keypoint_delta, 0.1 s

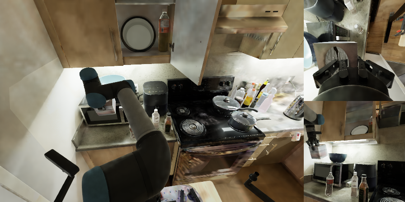R -316 507 645, -6 94 33, 16 33 -93, 17. Camera 935, 0 58 81, 100 0 0

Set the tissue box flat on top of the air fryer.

R502497509502502496500499504
